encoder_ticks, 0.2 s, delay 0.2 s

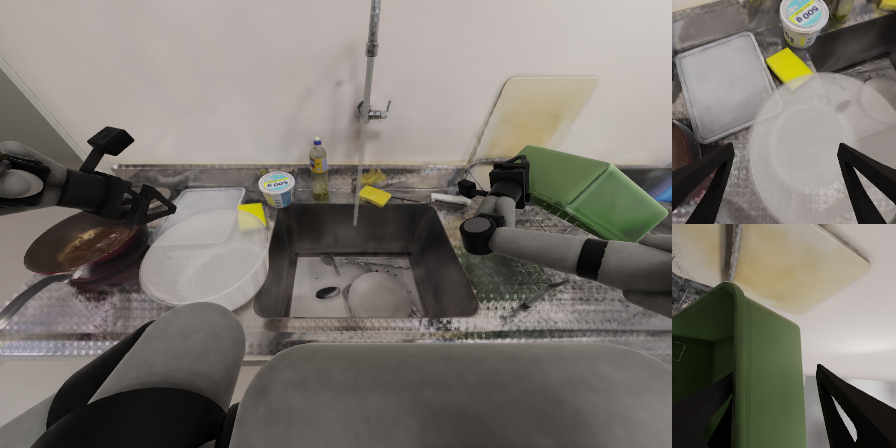R joints -35 57 -61 -105 -52 89 -2, 555 -401 225, 72 -67 18, 19 44 88, 60. L joints 32 68 82 -134 45 79 -61, 408 419 240, 60 -23 -76, -35 -94 0, 89. Torso joints 709. Base. Camera 67 57 533, 70 0 -72, 0 -100 0
1645,2697,1354,853,1459,3061,2029,60,2414,2823,2976,528,2558,2944,1350,89,709,0,0,2048

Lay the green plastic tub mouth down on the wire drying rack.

1834,2666,1505,775,1342,3061,2047,90,2414,2823,2976,528,2558,2944,1350,89,709,0,0,2048
